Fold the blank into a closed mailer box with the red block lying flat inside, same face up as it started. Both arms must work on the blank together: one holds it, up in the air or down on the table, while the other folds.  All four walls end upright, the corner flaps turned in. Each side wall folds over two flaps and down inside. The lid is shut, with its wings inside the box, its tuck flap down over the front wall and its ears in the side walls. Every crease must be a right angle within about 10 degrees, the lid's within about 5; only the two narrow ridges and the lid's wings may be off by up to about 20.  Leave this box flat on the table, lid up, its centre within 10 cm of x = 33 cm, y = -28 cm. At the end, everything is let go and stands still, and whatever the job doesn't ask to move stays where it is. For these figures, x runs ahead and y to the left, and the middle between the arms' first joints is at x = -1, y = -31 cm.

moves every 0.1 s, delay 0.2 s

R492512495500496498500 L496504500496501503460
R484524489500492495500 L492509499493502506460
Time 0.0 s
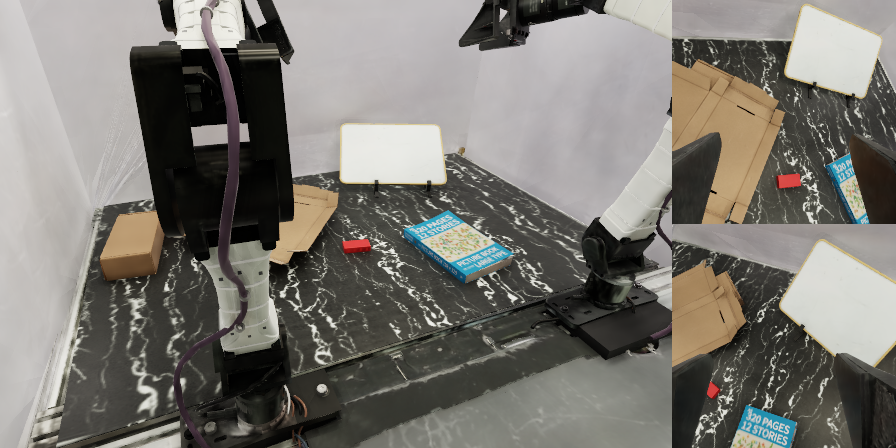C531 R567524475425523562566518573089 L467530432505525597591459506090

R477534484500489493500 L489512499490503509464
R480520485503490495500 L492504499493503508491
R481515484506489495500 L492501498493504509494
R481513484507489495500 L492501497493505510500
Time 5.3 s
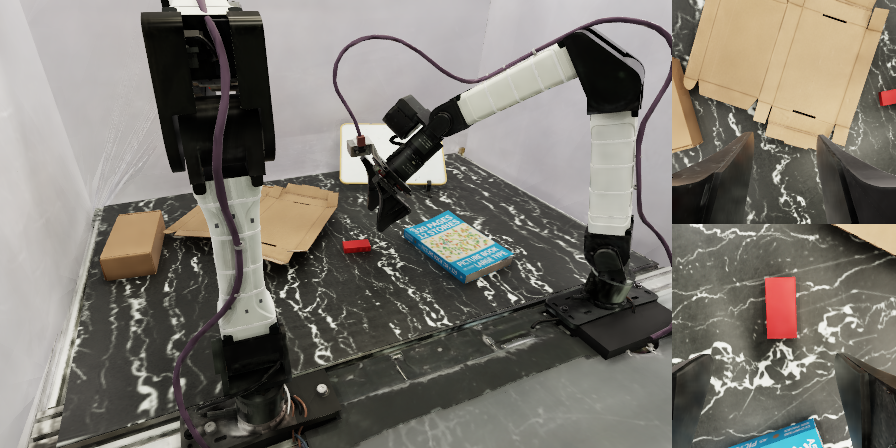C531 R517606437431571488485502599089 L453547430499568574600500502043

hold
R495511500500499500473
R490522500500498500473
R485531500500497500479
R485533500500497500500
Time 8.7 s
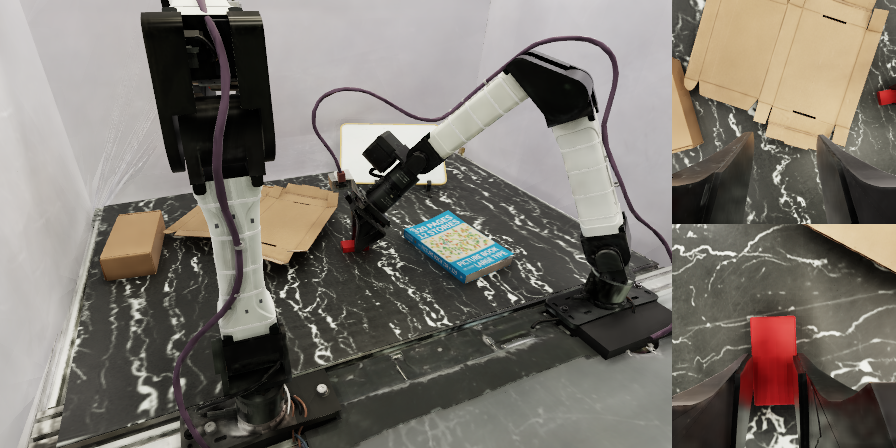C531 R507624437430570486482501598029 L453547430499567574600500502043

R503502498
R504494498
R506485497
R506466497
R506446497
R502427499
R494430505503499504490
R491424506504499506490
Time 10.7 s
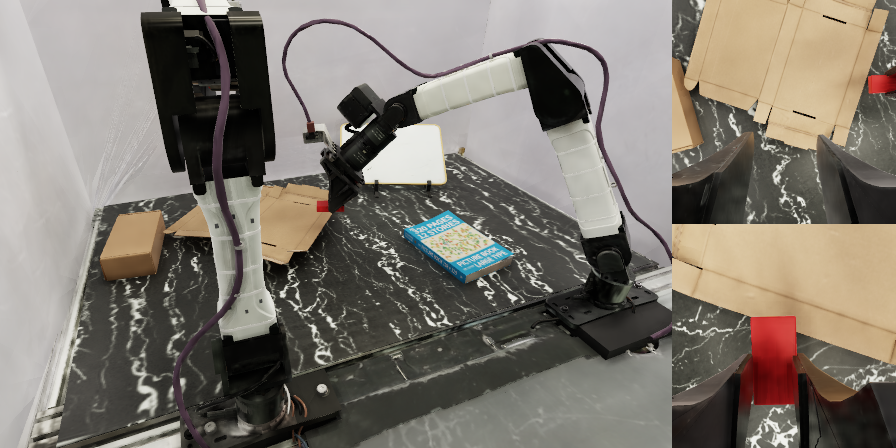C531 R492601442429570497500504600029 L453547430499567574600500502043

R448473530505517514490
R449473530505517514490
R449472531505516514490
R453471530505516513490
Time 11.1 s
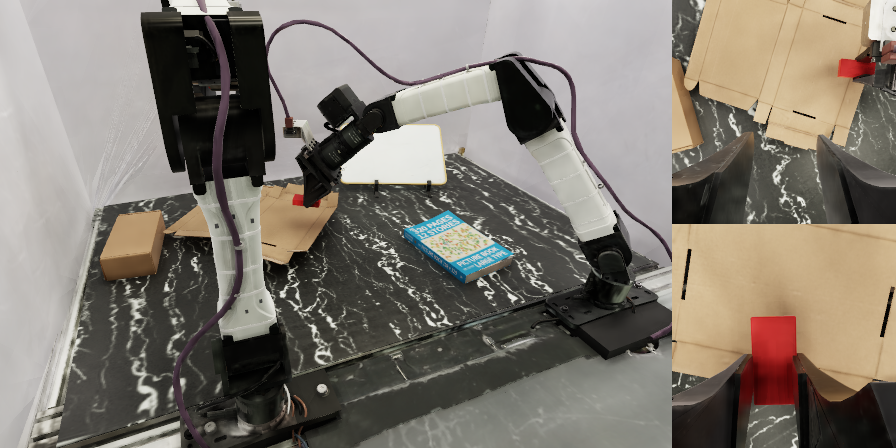C531 R479601448425566508513503599029 L453547430499567574600500502043

R463471525504513512490
R474480519504509509490
R483487514503506507490
R486491513503504506490
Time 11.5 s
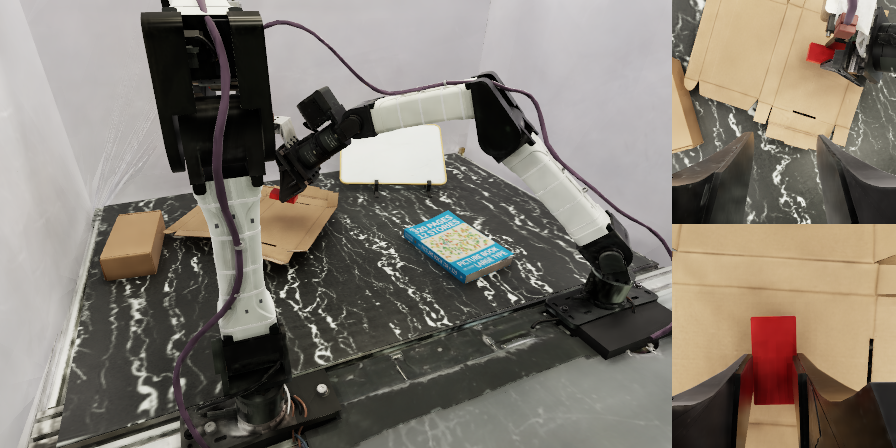C531 R467601454422560518524502597029 L453547430499567574600500502043

R486491511503503506490
R485486511504502508490
R484480511505502509490
R483477512505502510490
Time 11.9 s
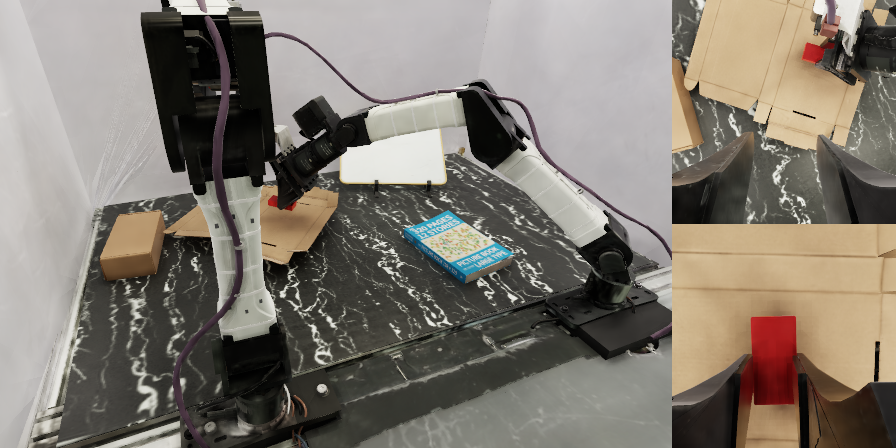C531 R466607455424562519527503596029 L453547430499567574600500502043

R483478512505502509490
R483481511505502509490
R484479511505502509490
R485475510505502509490
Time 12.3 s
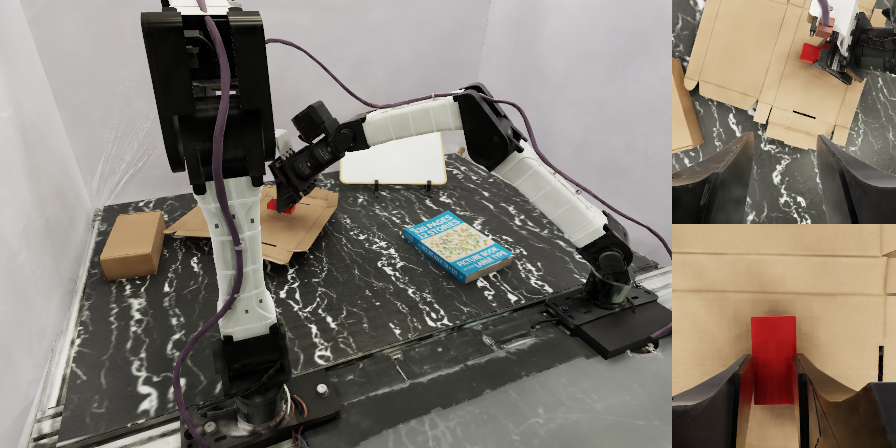C531 R465609455424562520527503596029 L453547430499567574600500502043

R486472509505501509490
R486472509505501509490
R487472509504501509490
R487472509504501509490
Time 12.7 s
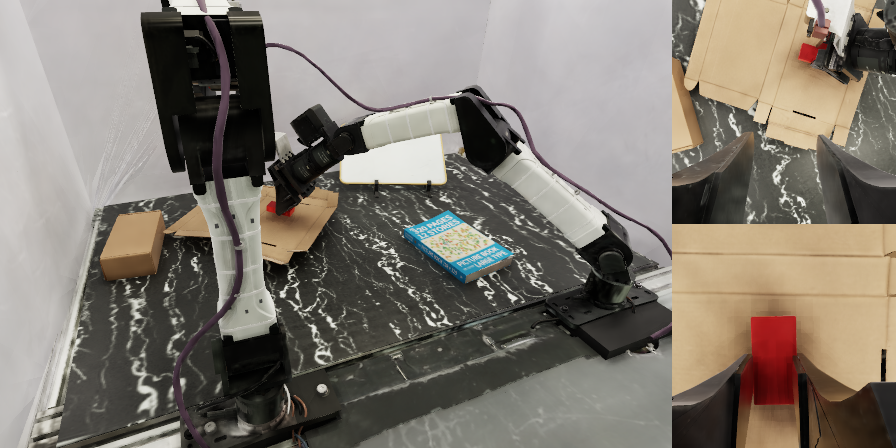C531 R465610456424562520528503596029 L453547430499567574600500502043

R488474509504501508490
R491481507503501506490
R496491504502501503490
R500500502
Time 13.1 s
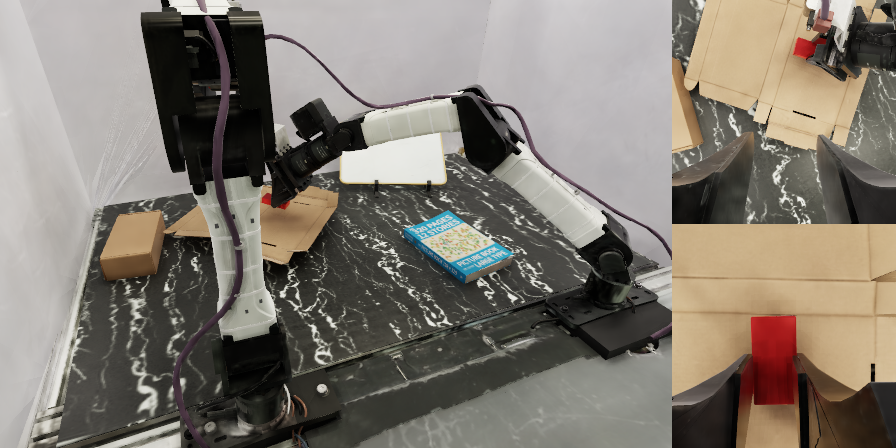C531 R462604457420556522528502596029 L453547430499567574600500502043

R503505501
R503505500
R503505500
R503505499
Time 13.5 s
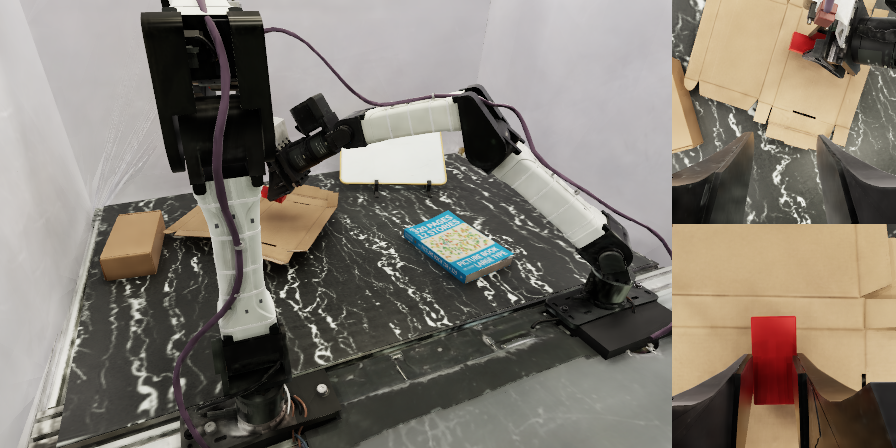C531 R461602458419554523528501596029 L453547430499567574600500502043

R503505500
R503505499
R503505499
R503505499
R502503500
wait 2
R500507500
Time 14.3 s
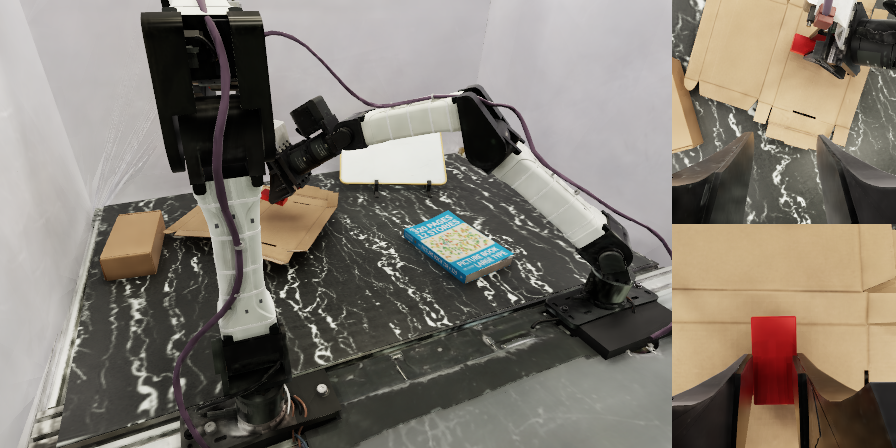C531 R461604458420555523528501596029 L453547430499567574600500502043

R500513500
R500515500
R499515501
R497511502
R496510502
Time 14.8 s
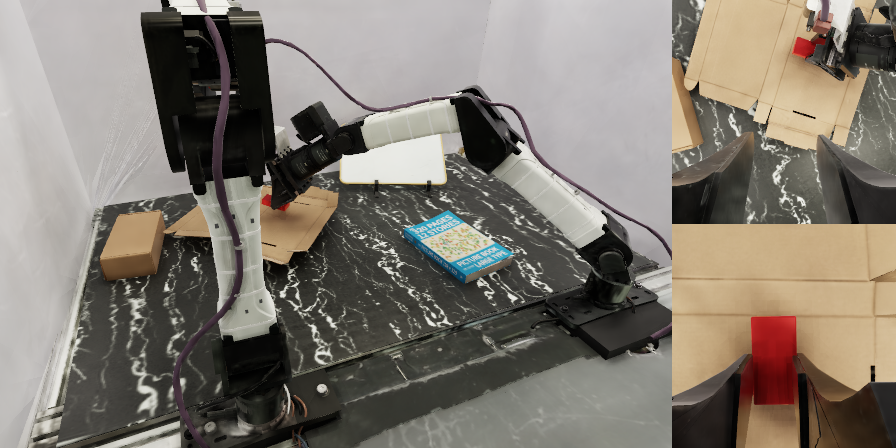C531 R462607457421557523528501596029 L453547430499567574600500502043

R496512502
R497510502
R497510502
R498509502
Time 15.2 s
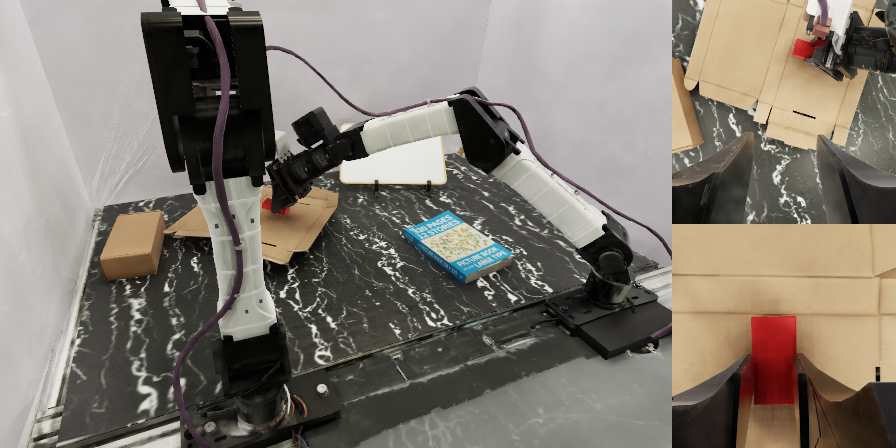C531 R462610458420556523528501596029 L453547430499567574600500502043

R497509502
R498510502
R498509501
R498508501
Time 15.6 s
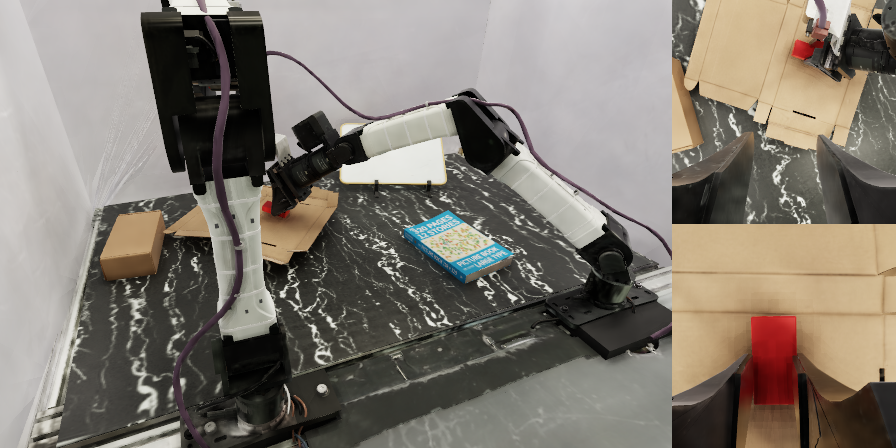C531 R462612458420556523528501596029 L453547430499567574600500502043

R498505501
R498504502
R498503501
R498504501
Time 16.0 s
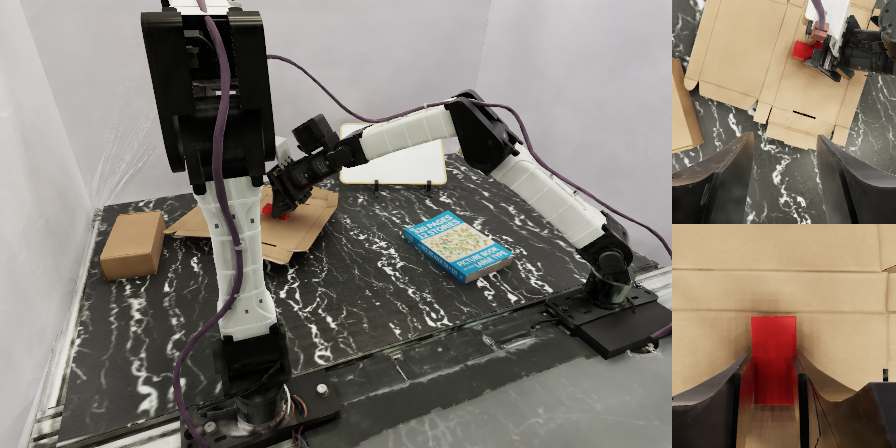C531 R462613458420556523528501596029 L453547430499567574600500502043

R499504501
R499504501
R500503500
R501503500
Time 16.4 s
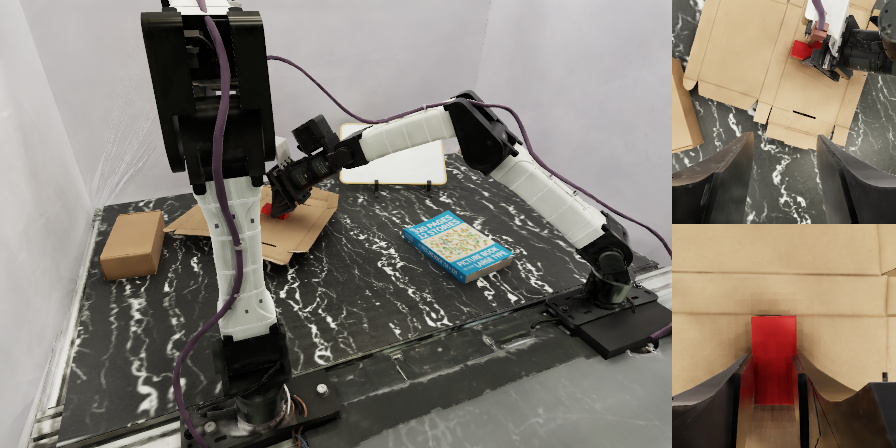C531 R461613458419555523528501596029 L453547430499567574600500502043

R501503500
R501503500
R501503500
R501503500
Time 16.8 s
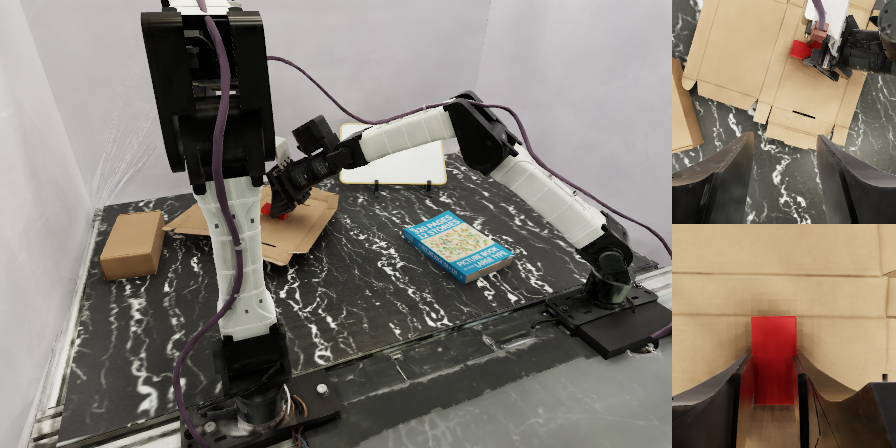C531 R461613458419554523528501596029 L453547430499567574600500502043

R501503500
R501502500
R501502500
hold
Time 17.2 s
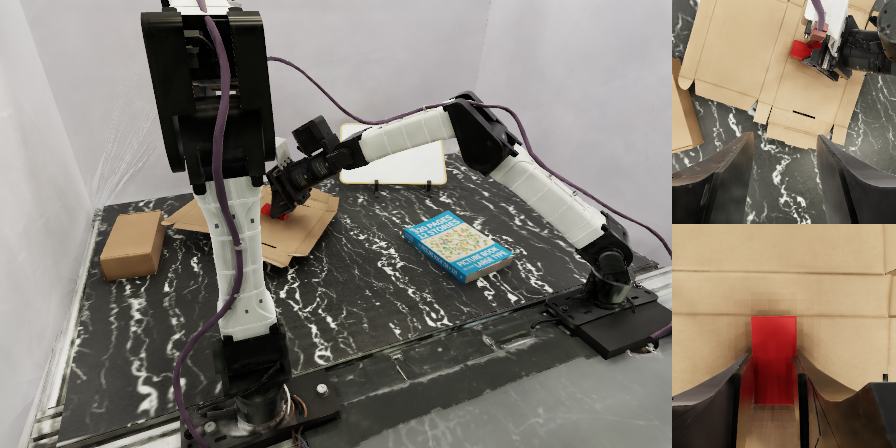C531 R461613458419554523528501596029 L453547430499567574600500502043

R501501500500500499523
R501501500500500499523
R501501500500500499520
hold
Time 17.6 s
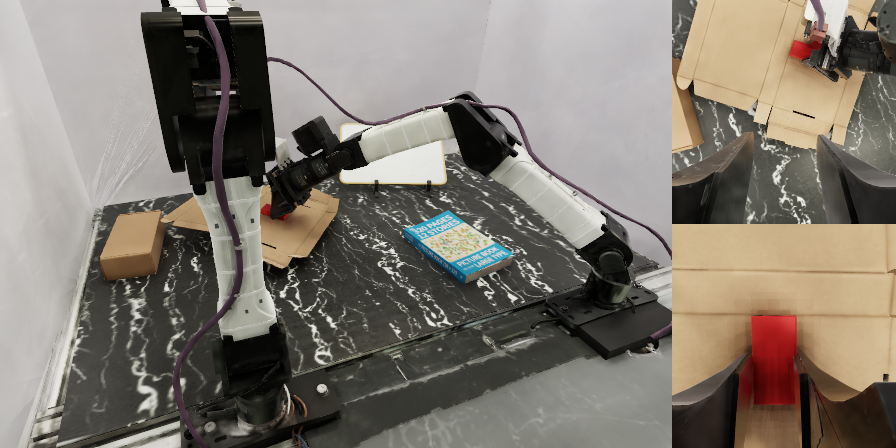C531 R461614458419554523528501596039 L453547430499567574600500502043

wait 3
R508482498
R515464495
R532450490495503501500
R546436485490506503500
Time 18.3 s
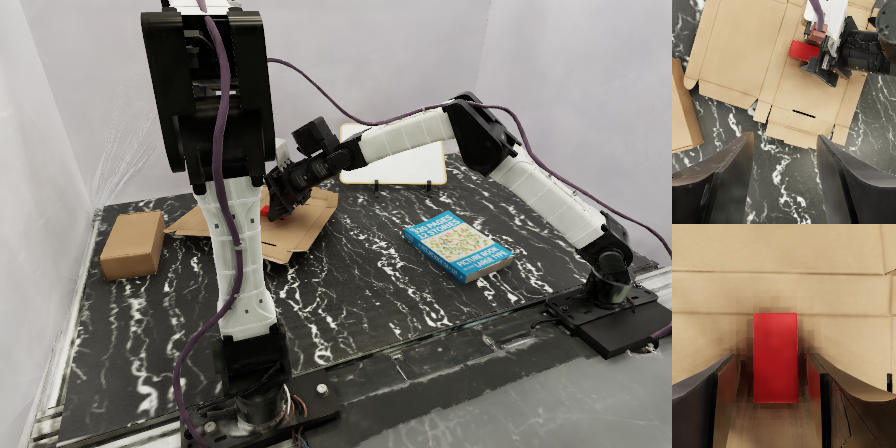C531 R461614458420555523528501596050 L453547430499567574600500502043

R535436488492506507500
R519439495491509511500
R508456500488512512500
R510478496483515510500
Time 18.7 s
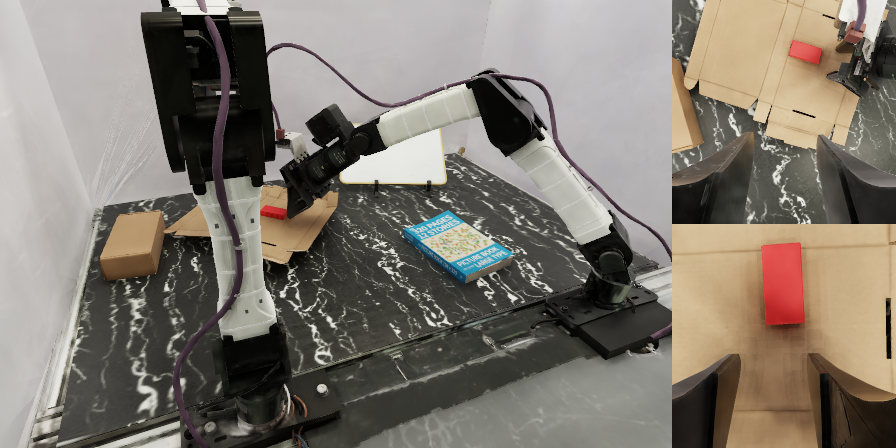C531 R473607453424561522533507594050 L453547430499567574600500502043

R513486494480517509500
R513480495480518510500
R510468498482519512500
R508461500482519513500
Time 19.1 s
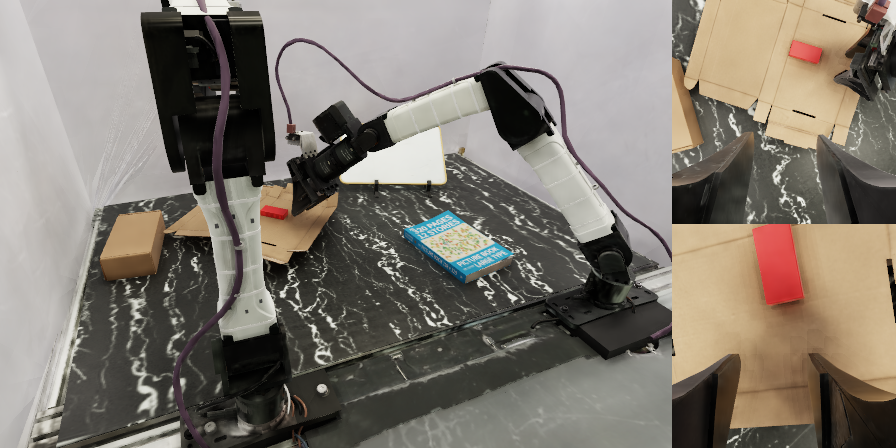C531 R478609451427564522545522586050 L453547430499567574600500502043

R509462500482520513500
R510467499482520512500
R512473497481520511500
R512475497481519511500
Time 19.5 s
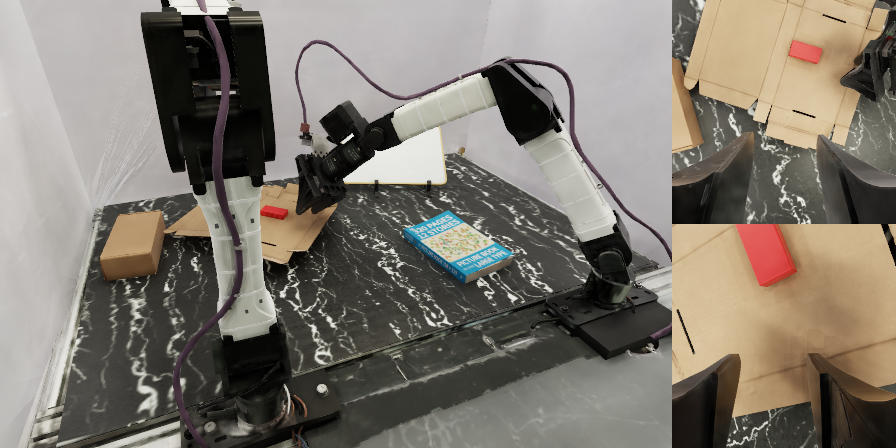C531 R481608450428566523559539571050 L453547430499567574600500502043

R511474497481519511500
R511473498481520511500
R510472498481519512500
R510472497481519512500
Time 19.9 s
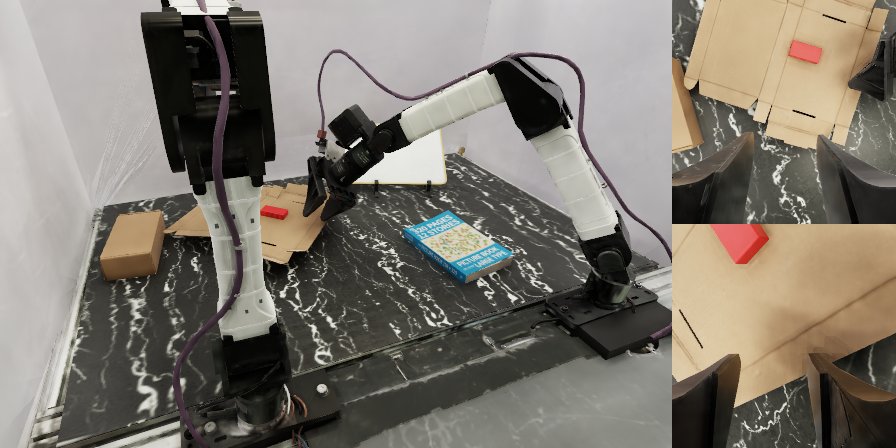C531 R486610448432569523569552550050 L453547430499567574600500502043

R510473497481519511500
R509473497481519511500
R509474496481518511500
R506474496486513510500
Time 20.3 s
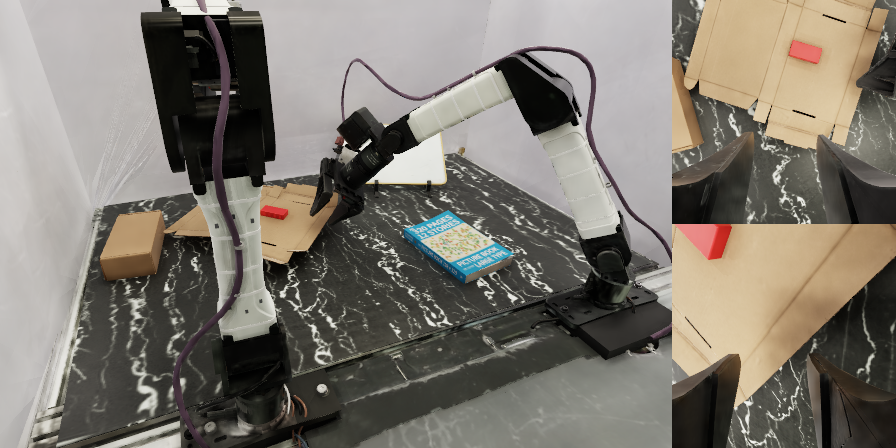C531 R491611447435572523576561525050 L453547430499567574600500502043

R505475496487512510500
R504474496488511510500
R505475496488511510500
R505474497488511510500
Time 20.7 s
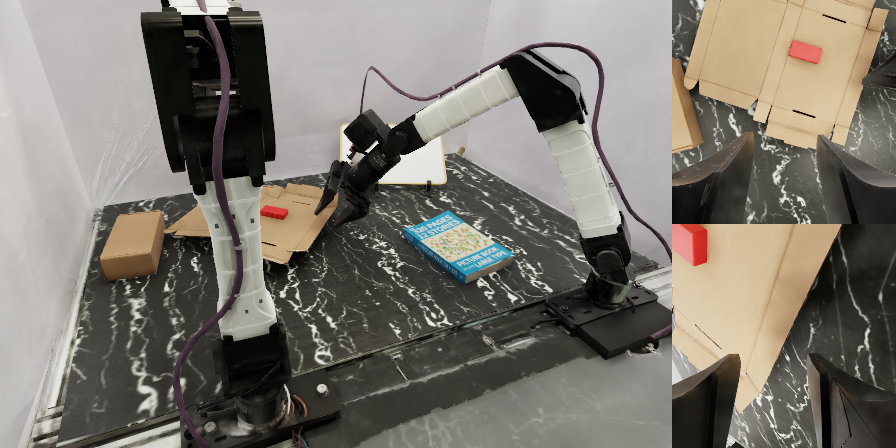C531 R494612446436574522576564504050 L453547430499567574600500502043

R505474498488511510500
R504474497488511510500
R503474497491508510500
R500474498495505509500
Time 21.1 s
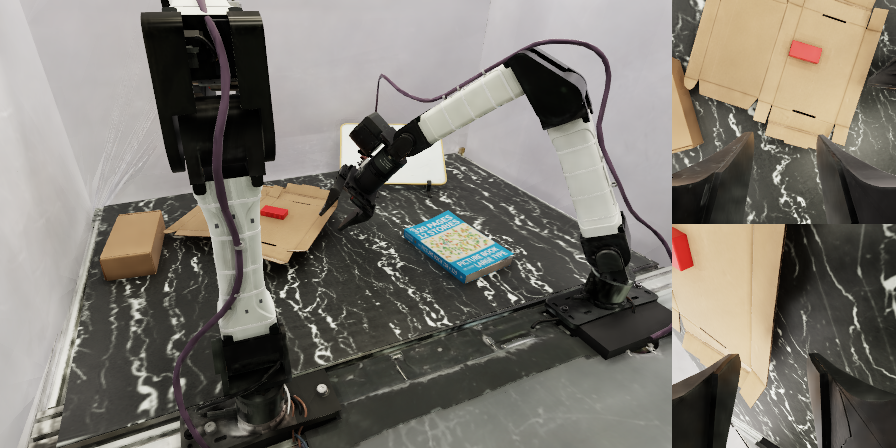C531 R497613445438576520575565487050 L453547430499567574600500502043

R497473500498502509500
R496472501500501509500
R496472501501500508500
R496472501501500508500
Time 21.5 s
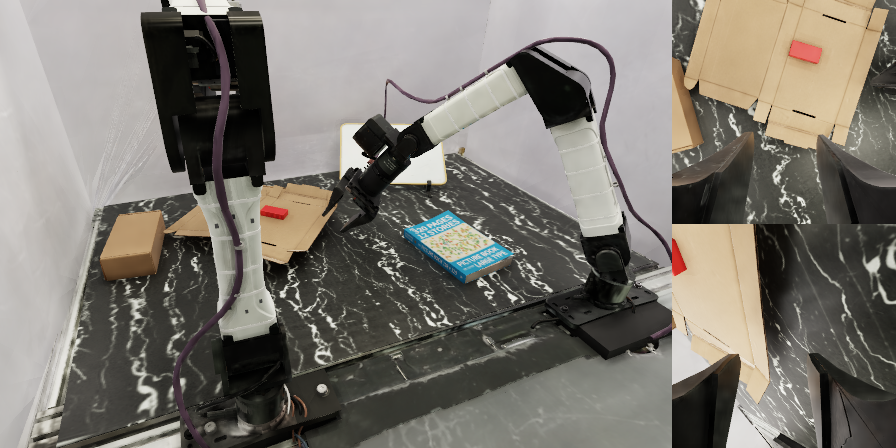C531 R498613444438577519573564478050 L453547430499567574600500502043

R496474502502500508500
R496481502502500506500
R497493501501500503500
R499503500
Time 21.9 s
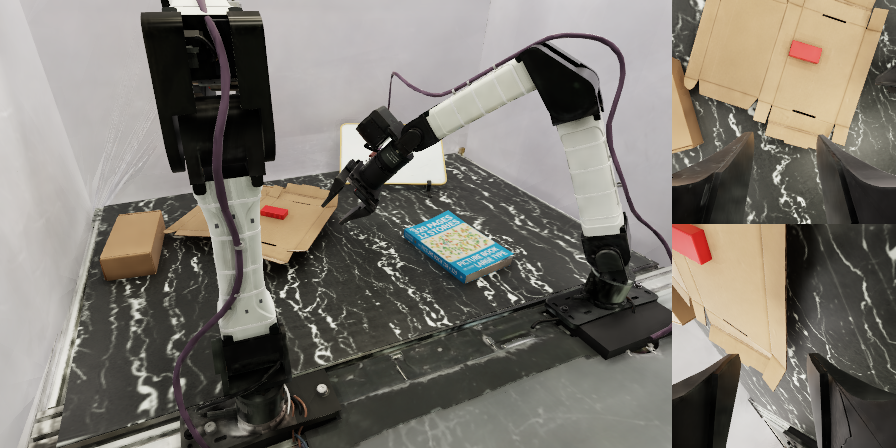C531 R497607444434573520569569478050 L453547430499567574600500502043

R500506499
R501506499
R501506499
R501506499
R500506499
R500506500
R500505500
R500505500
R500505500
R500505500
R500503500
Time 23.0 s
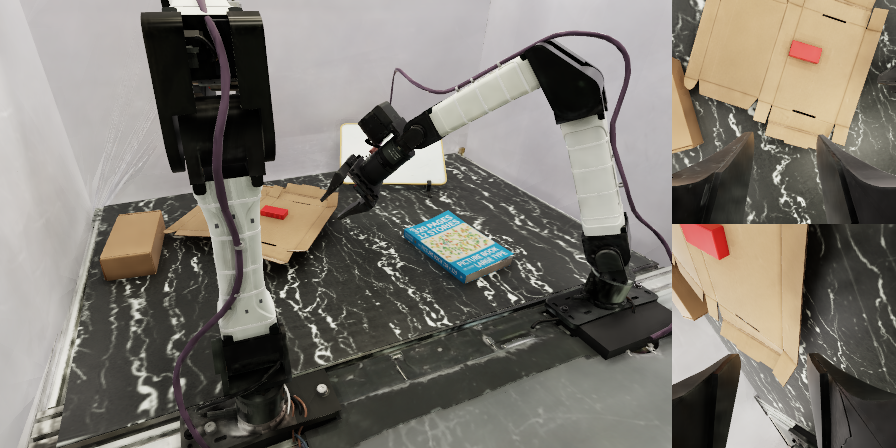C531 R497605444432571520568570479050 L453547430499567574600500502043

hold
hold
hold
R494507502500499500517
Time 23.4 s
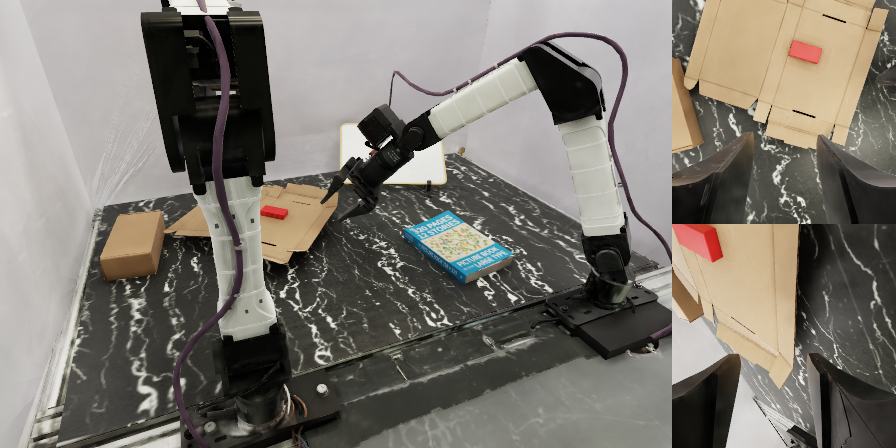C531 R497606444433572520568570478050 L453547430499567574600500502043

R488515505500499499517
R488514505500499500513
R484512508
R483503510502499503500
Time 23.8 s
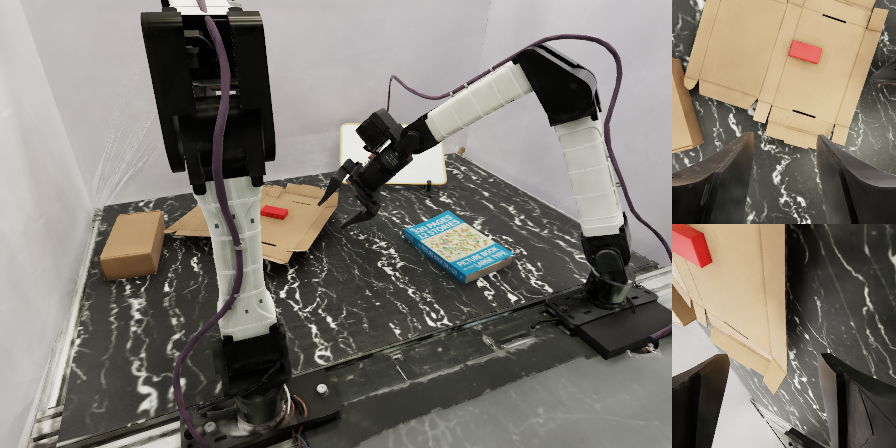C531 R497611445435574518570568477066 L453547430499567574600500502043

R480498511503499504500
R482496510503499504500
R485496507503499503500
R486495507503500503500
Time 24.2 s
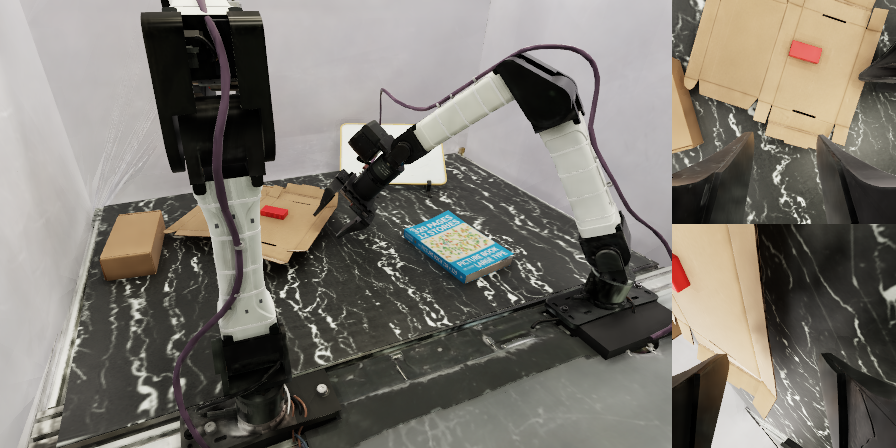C531 R494616446436575518571566476067 L453547430499567574600500502043

R485495507503500504500
R485496506503499504500
R485496505502499503500
R484496504502499503500
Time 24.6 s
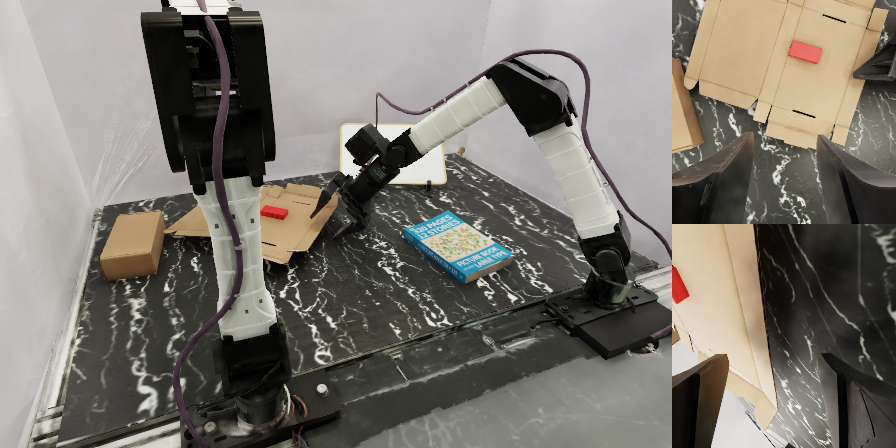C531 R492618447436575518571566477067 L453547430499567574600500502043

R485493504502499504500
R488492502502499503460
R490491501502499503460
R491491501502499503460
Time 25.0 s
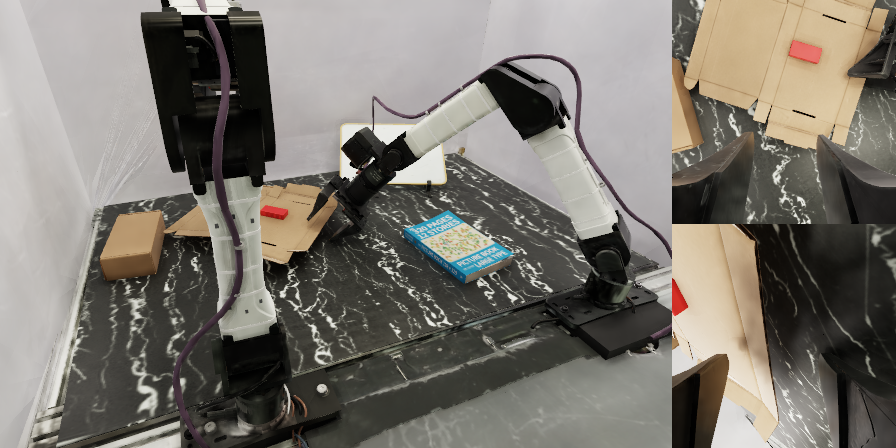C531 R490620448436574518571567477062 L453547430499567574600500502043

R491490500502499503470
R491491500502499503475
R492492500502499502489
R495496498
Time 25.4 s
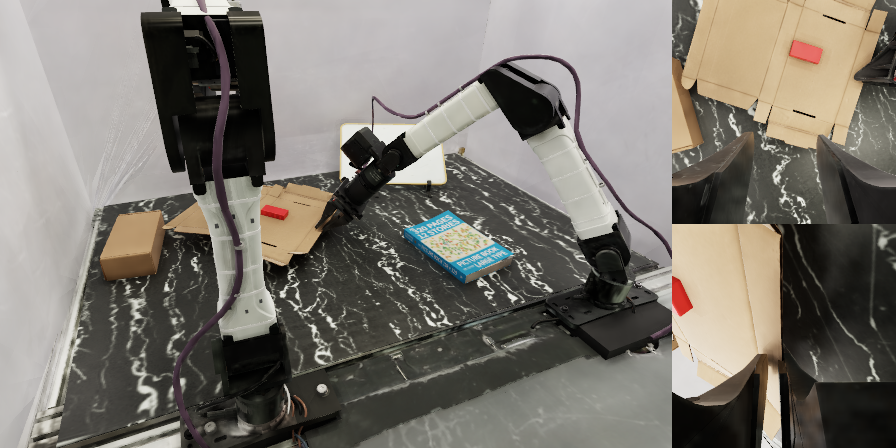C531 R490620449435574518570568477006 L453547430499567574600500502043

R497498498
R499500498
hold
hold
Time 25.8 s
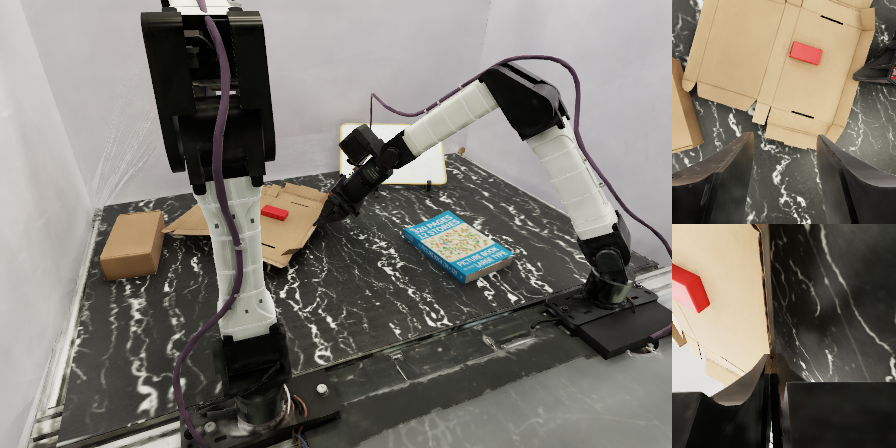C531 R488618449434572519569569478001 L453547430499567574600500502043

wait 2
R505500498499499496499
R509500497498498492499
R515500496497496489499
R520501494496495486499
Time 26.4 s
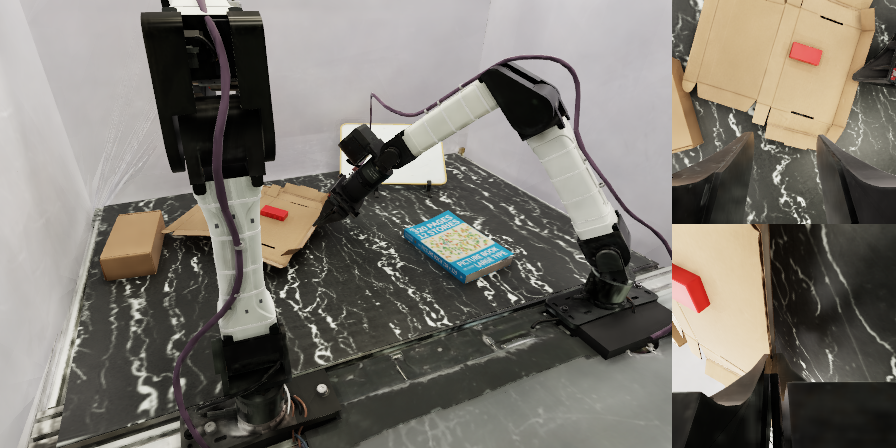C531 R488618449434573518569569478002 L453547430499567574600500502043

R527505491495493484499 L498510496500508500500
R531508490495492483499 L497520491501516500500
R535510490495490482499 L496530487501523500500
R538511490495489482499 L498530486504528501500
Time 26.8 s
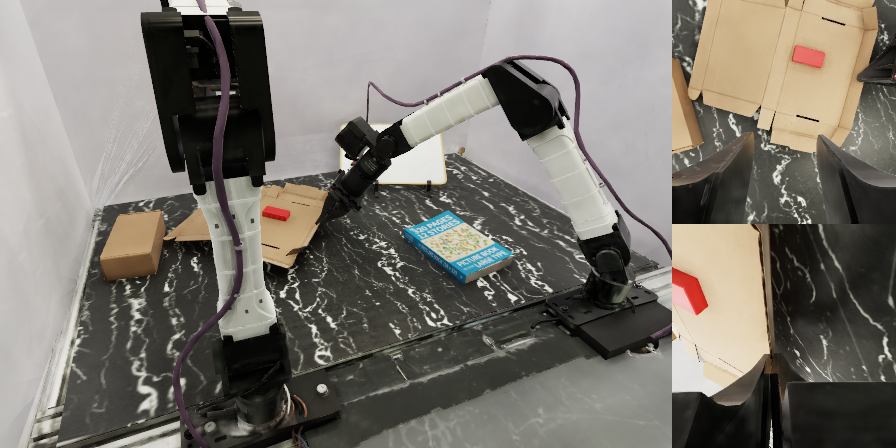C531 R490616447440579515576562480002 L453549429500568573600500500043

R540510489495488482499 L502525489507532501500
R541511488495487482499 L505523490508534501500
R543512488495486482499 L505523490509535500500
R543512488495485482499 L505525489508535500500
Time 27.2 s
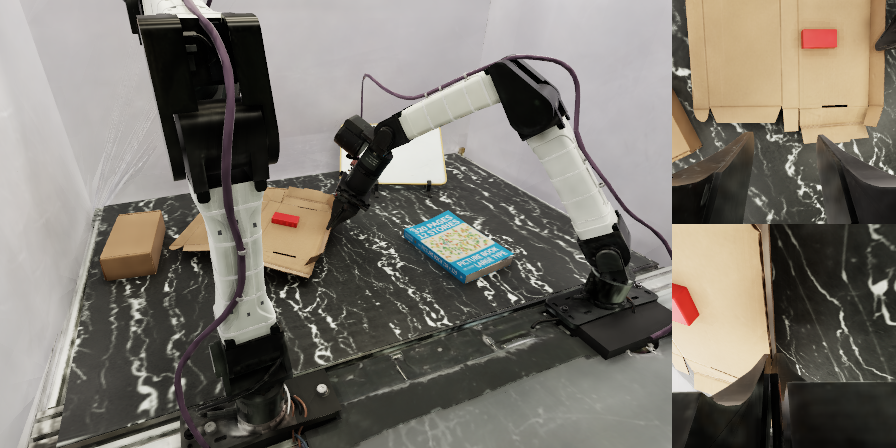C531 R496617444450586509586550488002 L450560424515570570598498481043

R543512488496485483499 L506529487506535499500
R543511487496484482499 L507535485504535498500
R542510486497484482499 L508541483502535496500
R541509487497483482499 L509542481501535495500
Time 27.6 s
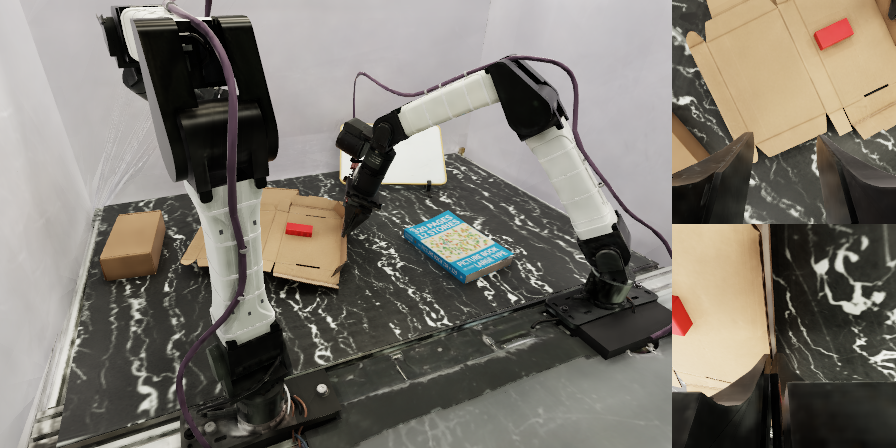C531 R505620441462592502592538500002 L447566421532565568589504454043

R540507486498483482499 L510540480501535494500
R540506486499483481499 L511536479502534494500
R534504489499487484499 L512522483502526494500
R531503488500488485499 L511514485504522494500
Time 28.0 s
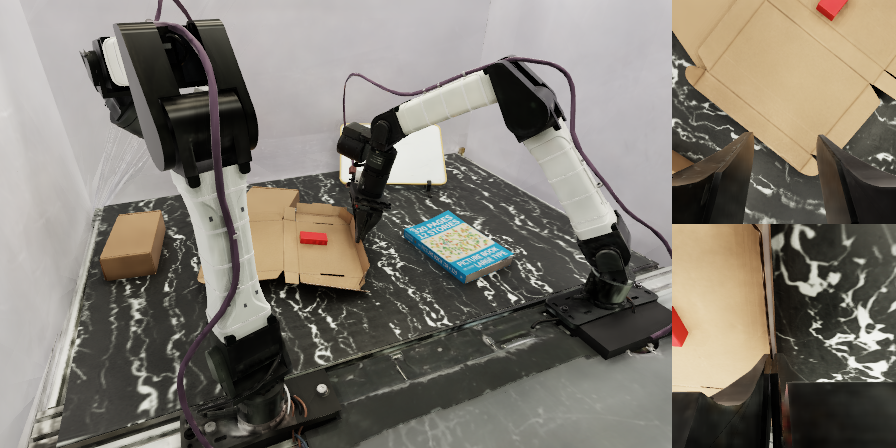C531 R512621438473596497595527515002 L446579416551566555571503430043

R528503488500489486499 L510508488504520494500
R528503488500490486499 L508508489503518494500
R526503490499491487499 L507509490502515493500
R526503490500491486499 L509504491501510493500
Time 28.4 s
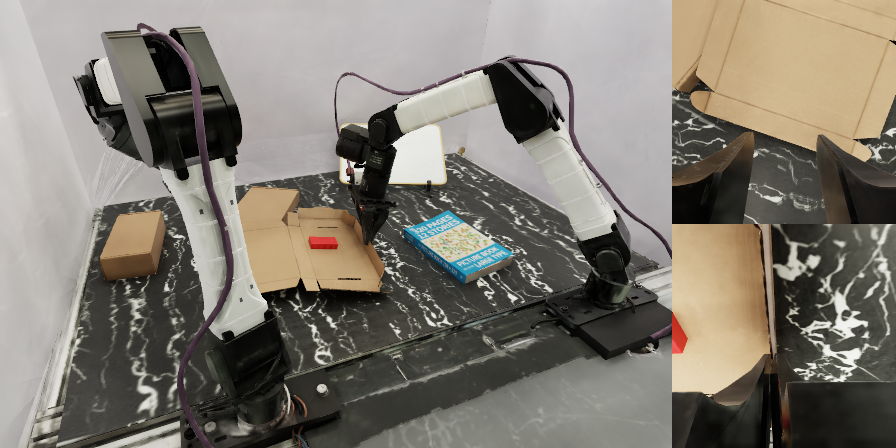C531 R516621436481598497595519525002 L446586413561566544555506416043

R524502491500491486499 L509499493500506493500
R524501491501490486499 L509496495499503494500
R523501492501492487499 L508496495498501493500
R524501492501492486499 L508496496497500493500
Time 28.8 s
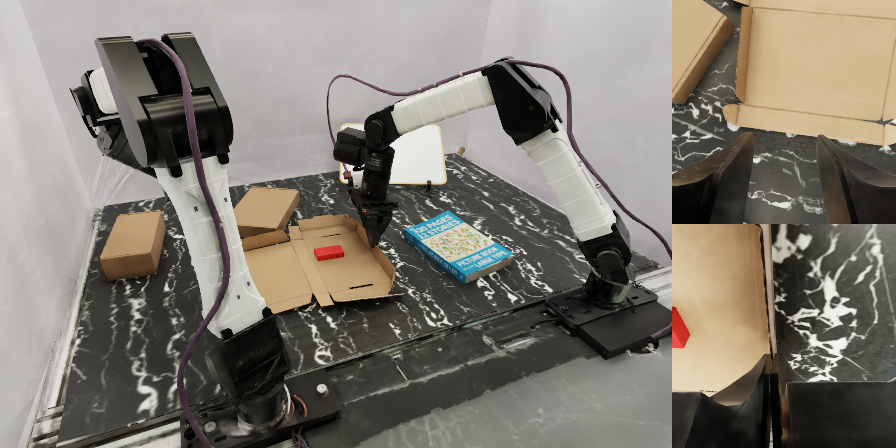C531 R518622434488599497593512533002 L446589411565564539546508411043

R524501492502491485499 L508496496497500493500
R524501492502491485499 L507497496497500493500
R522501493501493487499 L507497497498500494500
R522501495500496489499 L505498497499499496500
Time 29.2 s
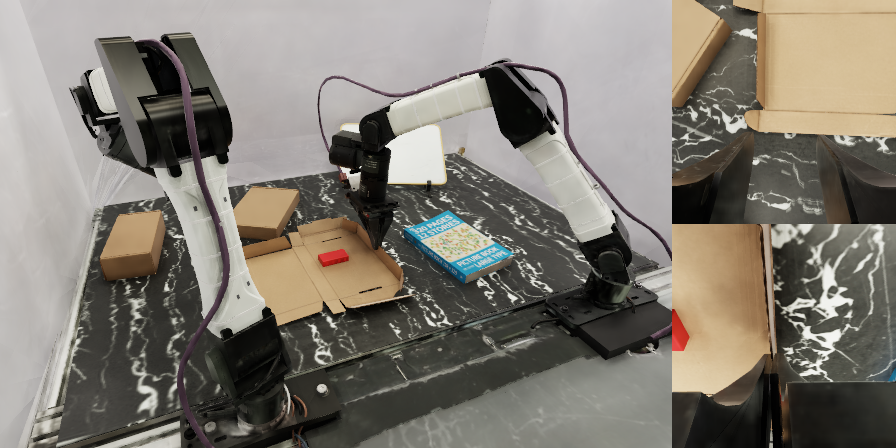C531 R520622432494600500591505541002 L446589411567564538545507411043

R520501498499498491499 L503498499
R520501498498499492499 L501498500
R519501498498499492499
R519501498498500492499
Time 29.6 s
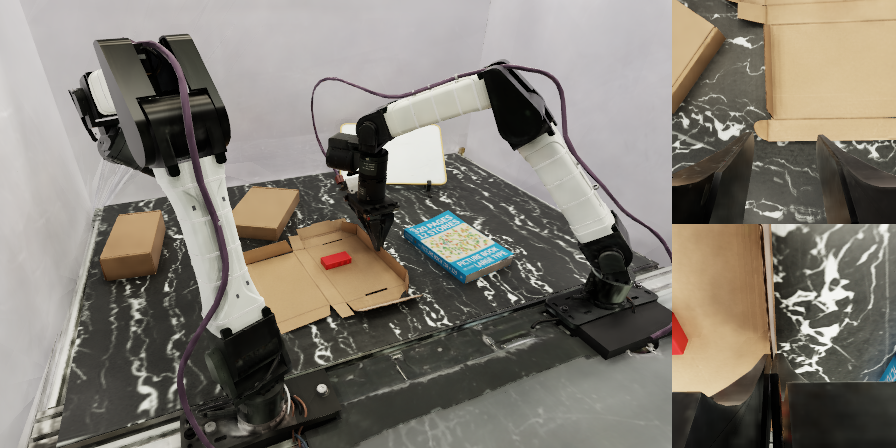C531 R520622431497600502589502545002 L448588411570561538545503411043

R518501498498500492499
R515501498498501493499
R511501498498501495499
R506501499
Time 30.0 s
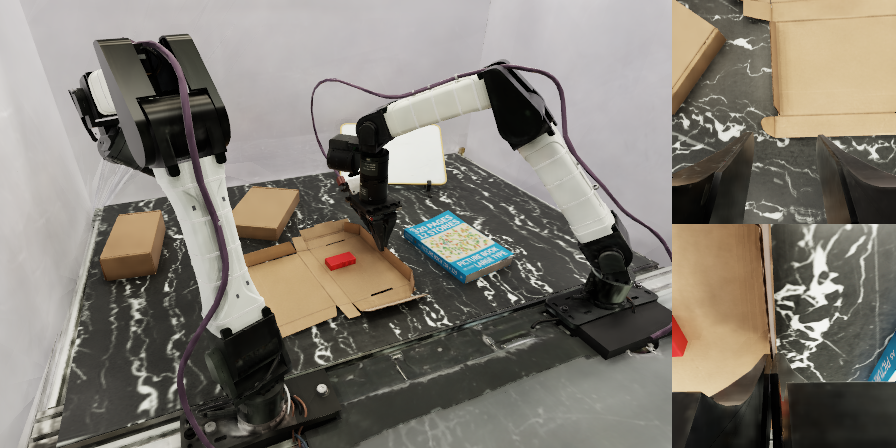C531 R523622431501600501589498546002 L448588411570561538545503411043

R503500499
hold
hold
hold
